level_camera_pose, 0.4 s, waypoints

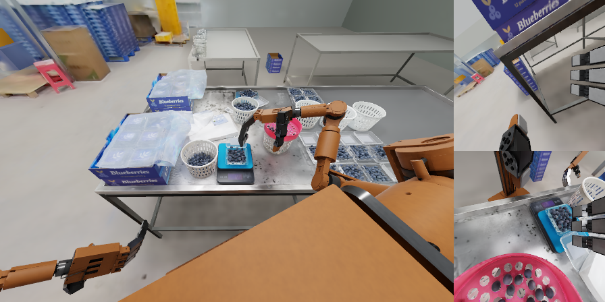R 185 510 490, 19 79 -58, 31 -61 -73, 112, tips -130 -32 146, -223 -159 111, -198 -190 107, -171 -216 95. L -527 755 156, -67 27 69, 72 0 69, 121, tips -132 38 143, -216 178 107, -192 209 104, -161 233 93. Base. Head -26 49. Camera 676, 0 75 67, 100 0 0
R546627372519579442531439427112t500500500i500500500m500500500r500500500 L368689289433527569572500569121t500500500i500500500m500500500r500500500 B500500500 E500500

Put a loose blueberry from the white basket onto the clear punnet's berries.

R546635372519579442531439427112i501501499m501501499 Lm501499501r501499501 E500499
